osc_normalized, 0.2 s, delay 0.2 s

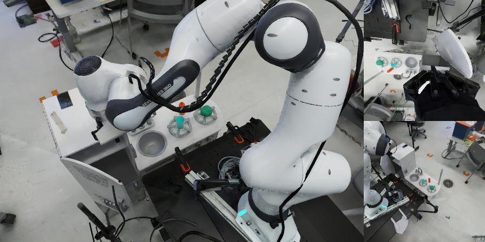R 405 351 456, -1 0 -100, -13 99 0, 2. Camera -112 362 1240, 51 -26 -82, -45 -89 0

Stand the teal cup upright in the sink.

[0.071, -0.148, -0.035, 0.001, 0.002, -0.040, 0.21]
